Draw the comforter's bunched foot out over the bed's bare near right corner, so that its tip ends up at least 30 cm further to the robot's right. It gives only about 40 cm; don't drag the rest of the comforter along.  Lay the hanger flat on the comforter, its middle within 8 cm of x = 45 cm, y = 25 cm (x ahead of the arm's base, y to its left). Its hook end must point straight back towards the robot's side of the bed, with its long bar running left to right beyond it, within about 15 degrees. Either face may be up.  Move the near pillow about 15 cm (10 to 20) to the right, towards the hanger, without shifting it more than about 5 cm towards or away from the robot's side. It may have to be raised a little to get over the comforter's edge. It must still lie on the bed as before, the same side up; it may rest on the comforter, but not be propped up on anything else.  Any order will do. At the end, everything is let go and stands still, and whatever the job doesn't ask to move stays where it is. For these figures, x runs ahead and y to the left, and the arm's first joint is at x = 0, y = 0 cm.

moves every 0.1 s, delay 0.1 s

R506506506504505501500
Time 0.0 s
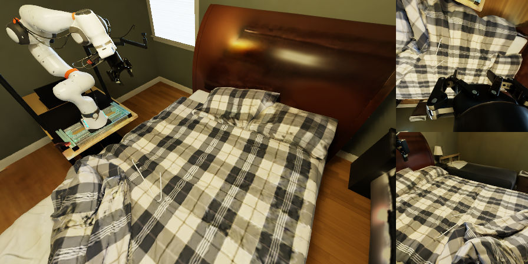C545 R397620471526597504540486590085e268564513

R512511511508510501500
R520517518512516502500
R526521521515520502500
R530523522516522502500
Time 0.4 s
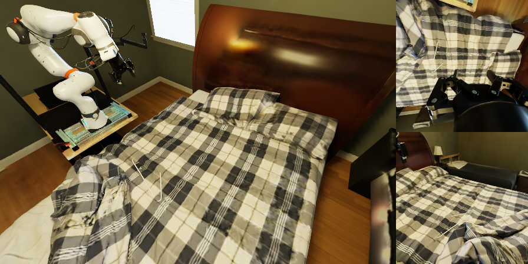C545 R400624475525596510551478583085e271563512

R531524522516523502500
R531524521516523502500
R530523521517524503500
R530522521517524503500
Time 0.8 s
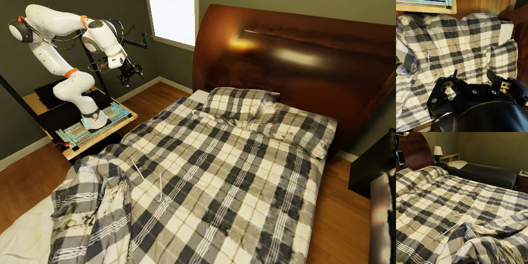C545 R408631482526595520568467565085e278561509

R530522520517524503500
R530522520517524502500
R529523520516524502500
R528523521516524503500
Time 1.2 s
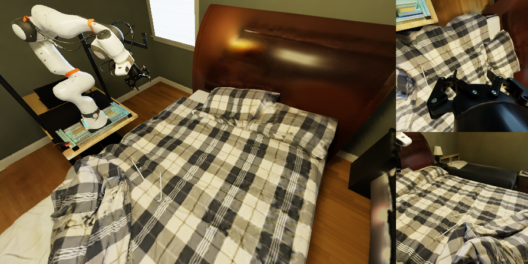C545 R416638489529591530582460542085e285559507

R528523522517523504500
R528523522517523504500
R529524522517523504500
R528525522517523505500
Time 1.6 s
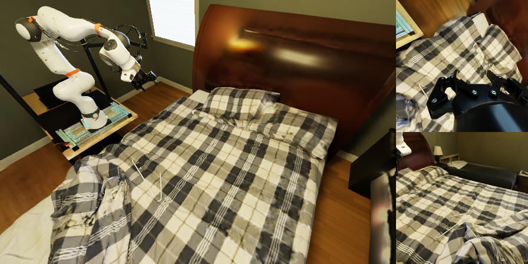C545 R423644495533587537589459519085e290559505

R528526523517523505500
R528526524517523506500
R528526525517523506500
R528526526517522507500
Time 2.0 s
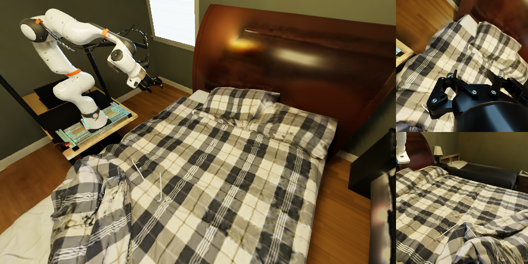C545 R431653502538582544592463489085e299558501

R528527526518522507500
R528527525518522507500
R529527525518522508500
R530527525518521508500
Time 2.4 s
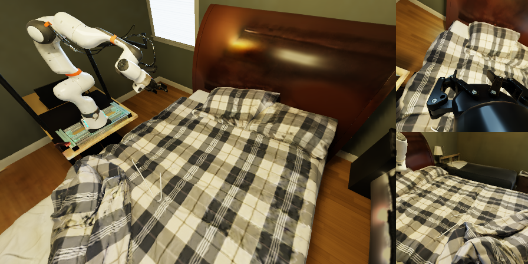C545 R437661509542577549589474464085e307559498

R532526526518521509500
R533526526518521509500
R534527526518521509500
R534528526519521509500
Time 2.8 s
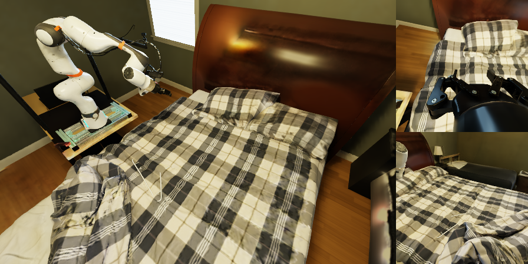C545 R443670516546572553582490443085e317561495

R534529525519521510500
R533529525519521510500
R533529525519521510500
R533530525519521510500
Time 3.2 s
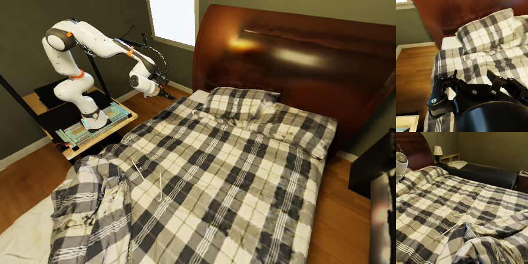C545 R449679523549566556569509428085e328565493

R533531525518520510500
R533531524518520511500
R533532524518521511500
R532532524518521511500
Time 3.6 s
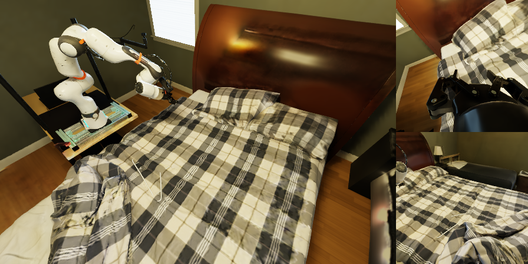C545 R455689530553562558553529420085e339571490

R531533524518521511500
R530534524518521511500
R530534524518521511500
R529535523518521512500
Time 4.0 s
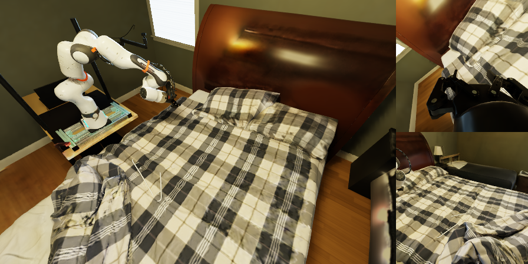C545 R460697536558558558535547419085e348577489

R529536523517520512500
R528536523517520512500
R528537523517521512500
R527537523517521512500
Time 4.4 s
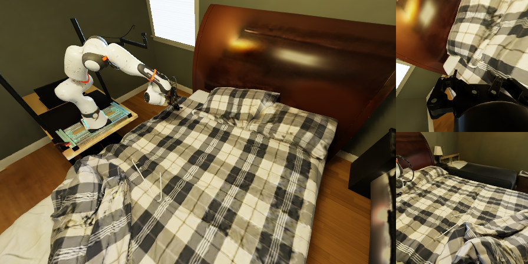C545 R465708543562554556513564424085e357587489

R526538522517520512500
R526539521516520513500
R526539520516520513500
R526539520516520513500
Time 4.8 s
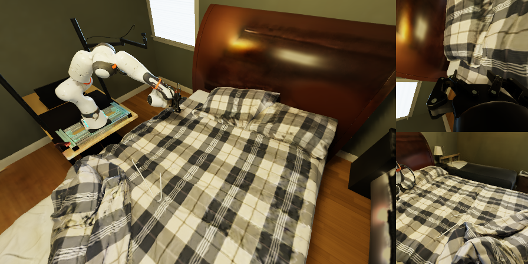C545 R469718550566552554491576436085e365597490

R525539520516520512500
R521529514511515509500
R520526512510513508500
R519522510509513508500
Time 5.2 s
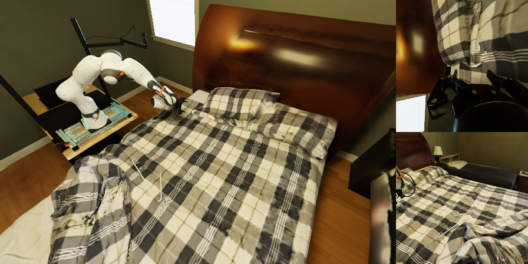C545 R473728556569552550473583451085e370607493

R519520509509512508500
R516517508507510506500
R514515508506509505500e506518518
R513514506505508505500e505515518
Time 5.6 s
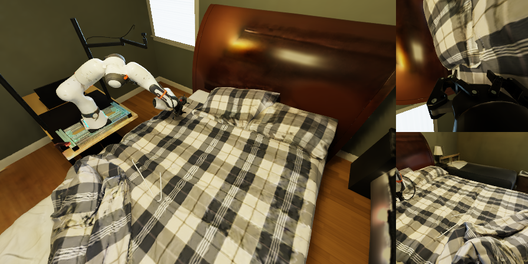C545 R476734558571552548464585461085e373613495

R512511506505507504500
R512509507504506504500
R511508505504506503500
R511508504503506503500
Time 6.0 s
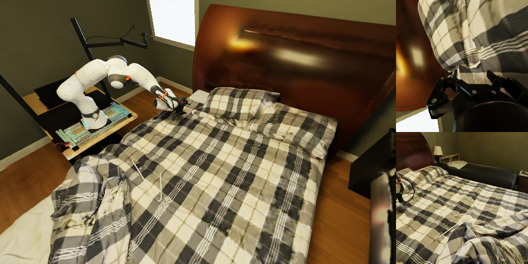C545 R477737561571552546458585468085e374617498

R510509503503505503500e502510516
R509506502502504503500
R509504502501503502500
R508500503
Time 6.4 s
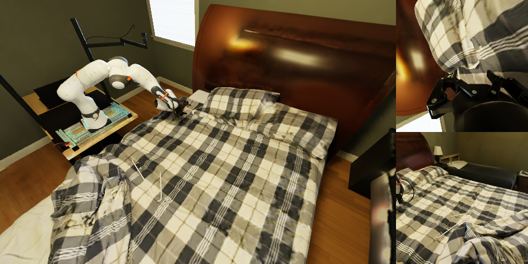C545 R478740561572553545455585472085e374618500

R507500501
R507500500
R506501499
R505501500
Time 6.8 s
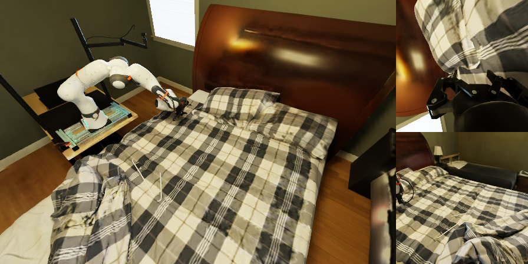C545 R479739561572553545455585472085e374619501

R503501501
R502501501
hold
hold
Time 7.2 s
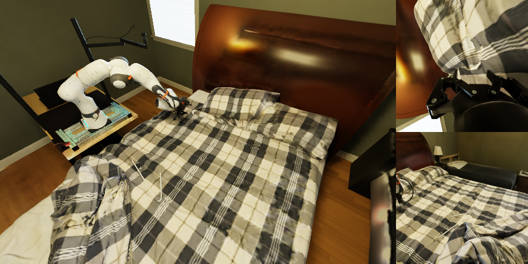C545 R480739562572553544454585473085e374619502

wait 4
R501501501
R503503502
R504504502
R505506503
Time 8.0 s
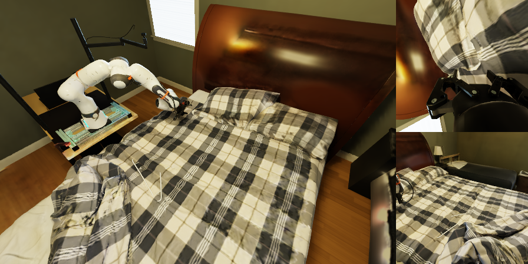C545 R480740561572553544454585473085e374620502

R506507505
R505507505e501508511
R506508506e501509512
R506508506
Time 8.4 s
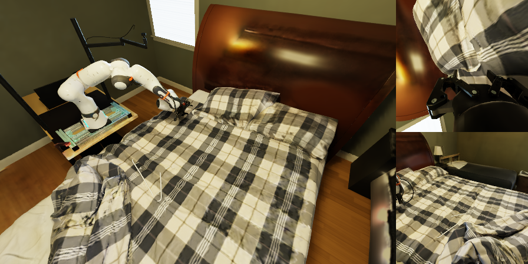C545 R482742562572553544454584473085e375622503

R506506507
R506507505
R506507504
R506507503
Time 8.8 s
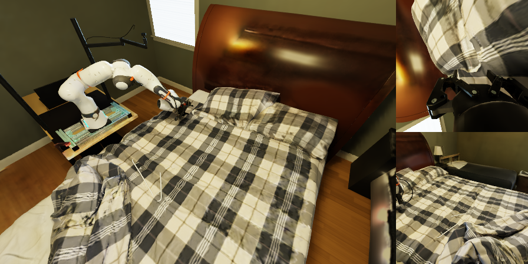C545 R483743563573553543454585474085e375625506

R506508504
R507508505
R506508505e500510511
R506508505e500511512
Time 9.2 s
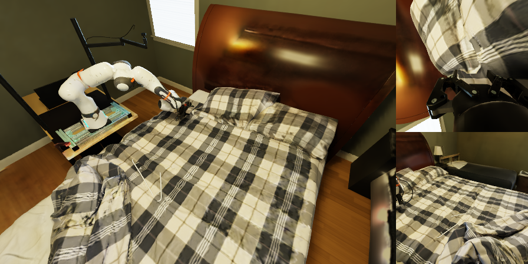C545 R485745564573553543453585474085e375627507

R506508505
R506506506
R507507505
R507508504
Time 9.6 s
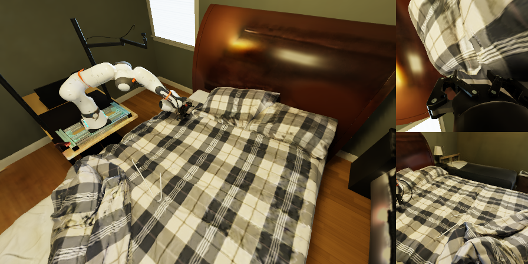C545 R486747565572553543454585474085e375630509

R506508503
R505508503
R505509502
R504508502
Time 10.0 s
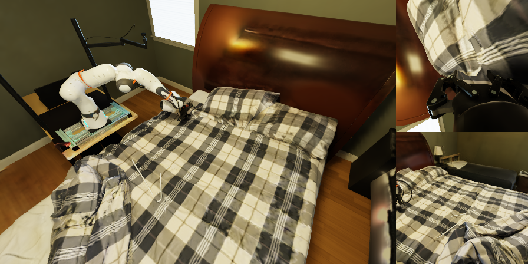C545 R487749566573553543454585474085e376632510

R504508502
R503508502
R503507502
R503507502
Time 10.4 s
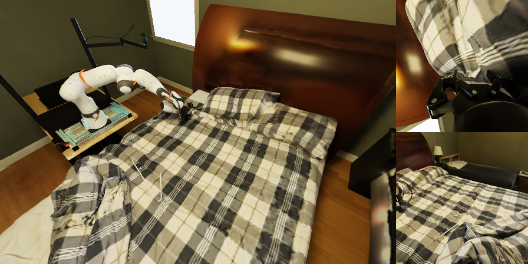C545 R488750566573553543454585474085e376635511

R503507501
R503507501
R503508501
R503510501
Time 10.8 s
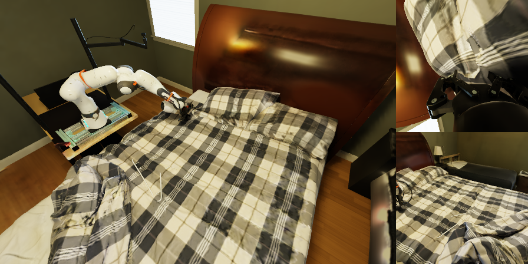C545 R488751566572554543453584474085e376636511

R500500500500500500500
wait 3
R502500501
R504500501
R507500502
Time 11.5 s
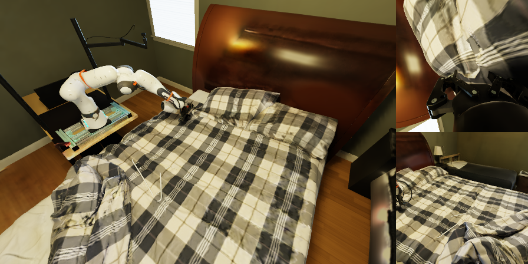C545 R489751566572554543453584474085e376637511

R509501503
R511502504
R512503504
R512503504
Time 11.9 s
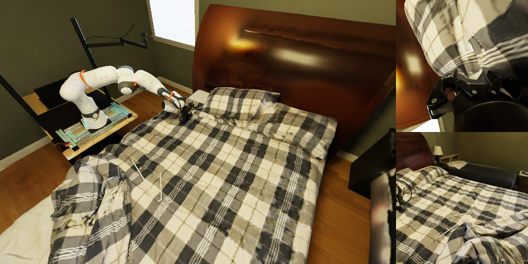C545 R491751567573554543453584474085e375639512

R512503504500498499500
R510503503
R509503503
R509502502
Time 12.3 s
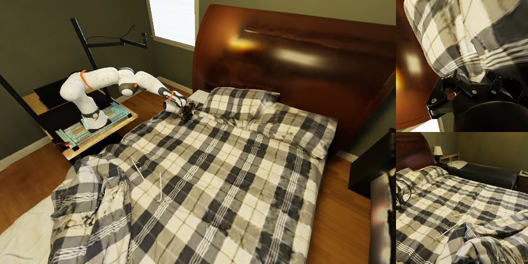C545 R493751567572553543453584474085e375642514

R509502503
R508501503
R507501502
R506501502
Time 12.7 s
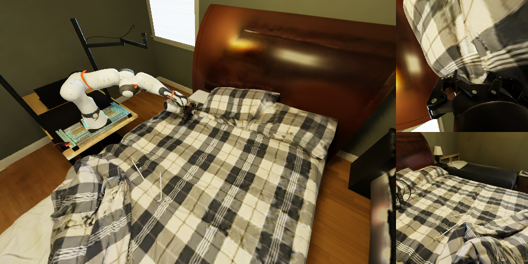C545 R495751568572554544453584473085e375644514

R505500501
R504500501
R504499501
R503499501
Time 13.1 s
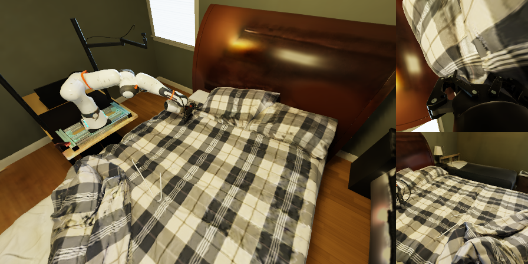C545 R495752568572554544453584473085e375646515

R503499501
R503499500
R502499499
R502499499
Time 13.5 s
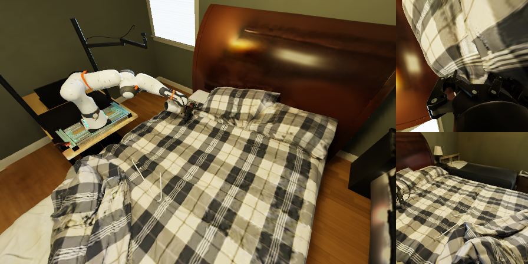C545 R496752569572554544454584473085e375647515

R502499498
R501499498
R501497498500500498500
R502495498501500498500
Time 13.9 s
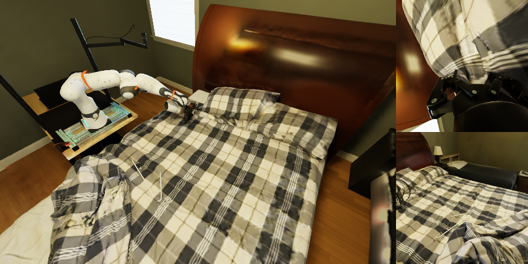C545 R496752569572554544454584473085e375647515

R502492499502500496500
R502488499502500495500
R500488499503500493500
R498488498503499493500
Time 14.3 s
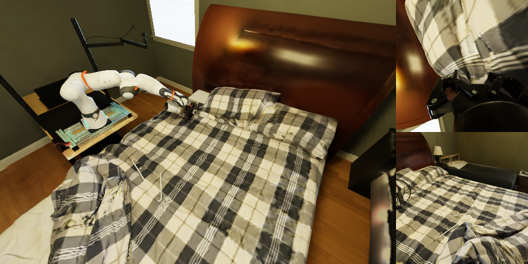C545 R497751569574550545456586475085e375647514

R496487497503499493500
R495485496503499493500
R494485496503500493500
R493484495503500493500
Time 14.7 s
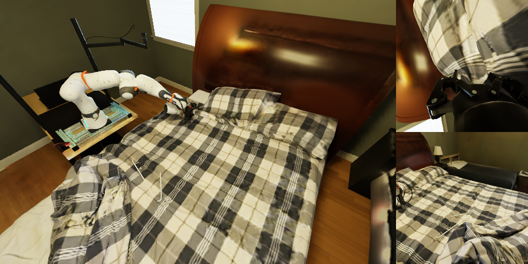C545 R498750569577544547462590479085e375646512

R492484495503500493500
R492484495503500493500
R492484495503500493500
R492484495502500493500e503479481
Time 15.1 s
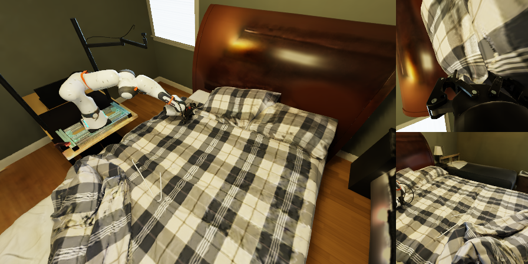C545 R498748569579537549468593483085e376644509

R492484495502500493500e503481480
R492483495503501493500
R495484496503501493500
R497484497503500493500
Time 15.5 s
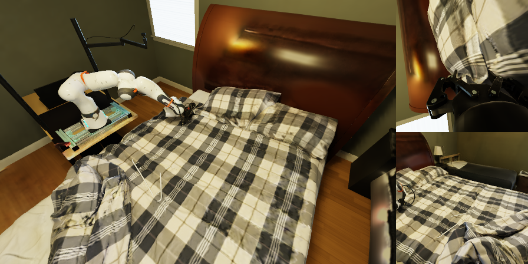C545 R498746568581531550473595486085e376643506

R501484499502500493500
R503485501502500493500
R503487501501499494500e501498491
R503489501501499494500e501501491
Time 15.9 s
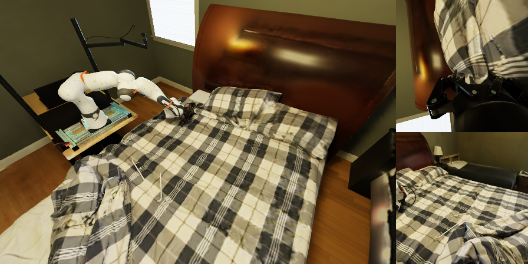C545 R499743568583525550478597489085e377643504

R505490500501500494500
R505492499501500495500
R505493500501500495500
R505493502501500495500
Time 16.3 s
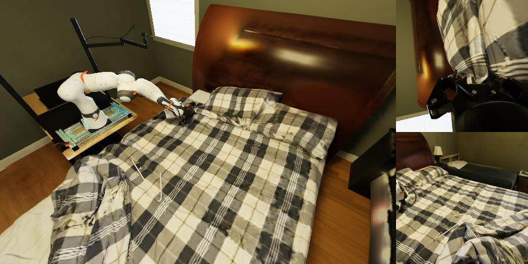C545 R500742568583522551480598490085e377644503

R505493502501500495500
R504494502501500496500
R502495502500500497500
R501495502
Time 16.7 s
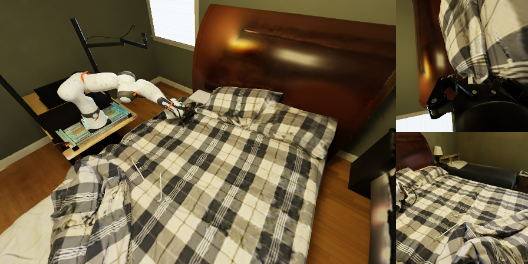C545 R502741568584520551482598491085e377645503

R501495503
R501495503
R500496502
R500497502
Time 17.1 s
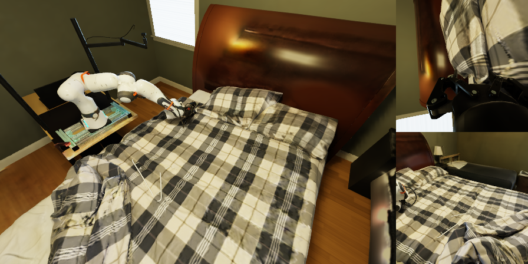C545 R502741568584519551483598492085e377645503

R499499501
hold
hold
hold
